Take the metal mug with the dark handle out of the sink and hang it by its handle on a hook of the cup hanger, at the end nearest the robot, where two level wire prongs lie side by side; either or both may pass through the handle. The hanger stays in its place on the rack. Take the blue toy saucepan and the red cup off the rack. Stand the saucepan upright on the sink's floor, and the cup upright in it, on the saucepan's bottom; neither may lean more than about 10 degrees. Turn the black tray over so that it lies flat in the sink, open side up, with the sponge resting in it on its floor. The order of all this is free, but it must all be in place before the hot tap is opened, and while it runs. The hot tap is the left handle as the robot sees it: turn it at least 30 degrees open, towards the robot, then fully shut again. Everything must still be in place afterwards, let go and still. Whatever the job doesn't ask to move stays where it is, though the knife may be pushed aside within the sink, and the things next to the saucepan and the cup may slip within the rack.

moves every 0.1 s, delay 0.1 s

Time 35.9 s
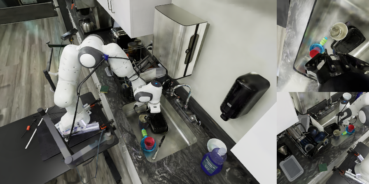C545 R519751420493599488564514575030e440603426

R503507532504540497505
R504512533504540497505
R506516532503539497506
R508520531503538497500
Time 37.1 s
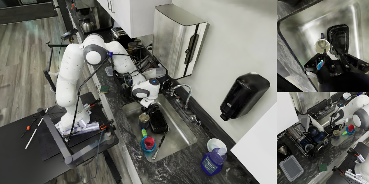C545 R519755439495600501600505507037e442606433

R508507501
R508506501
R506504501
R504502500
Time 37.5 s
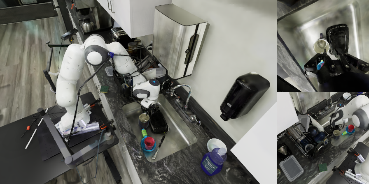C545 R520757439495600501600505506037e443607434

R502500500
hold
R499498500
R498498500
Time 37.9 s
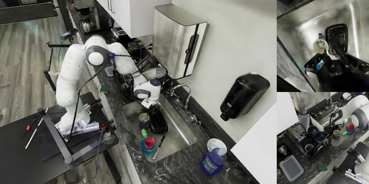C545 R521758439495600501600505506037e444608434

R498498500
R498498500
R498498500
R498498500
R498498500
R498498500
R498511500
R499523500500501500500
R499532500
R500538500
R501539501
R503537503
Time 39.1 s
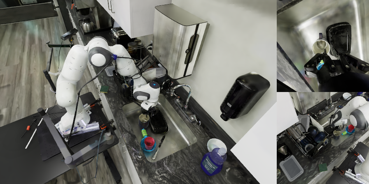C545 R520764439495600500600505504037e446611435

R505534504
R506532504
R507524503
R507517502
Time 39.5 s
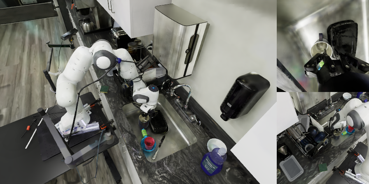C545 R519772439494600499600506503037e451616437

R507510502
R506506502
R506505502502499499464
R504505501502499500464
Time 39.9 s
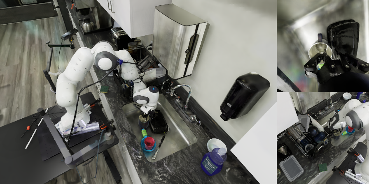C545 R520774439495600499600505504036e452618437

R503505500501499500465
R501504500501500500482
R500503500500500500495
R499503501500500500495
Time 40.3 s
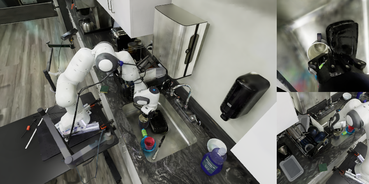C545 R521775439495600501600505504006e453618436

R499503501500500500495
R499503501
R499503501
R499503501
R499503501
R499502501
R499502501
R499502501
R499502501
R499502501
R499502501
R499502501
R499502501
R499502501
R499502501
R499502501
R499502501
R499502501
R499491501
R499479501
R499460501500499500495
R498441500501498500495
R495416499502496501495
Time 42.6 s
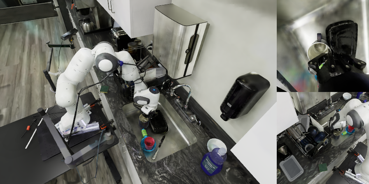C545 R521774440496600501600504505006e452617435

R490396497503493502495
R484384494503492502495
R478381491503491502495
R474384489502491502495
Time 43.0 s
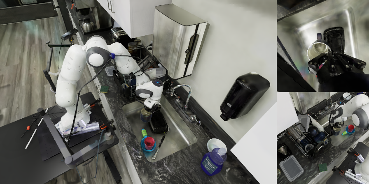C545 R525752442495600506599504510006e442606432

R472388488502491502495
R473392487502491502495
R474395486501491502495
R474399489501491502495
